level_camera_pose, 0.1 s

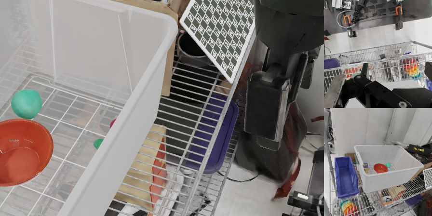R 125 388 318, 11 99 -6, -49 0 -87, 88. Camera 845, 0 76 65, 100 0 0
R531597330511599494451500413088

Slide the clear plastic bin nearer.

R527604335505600498457500410088
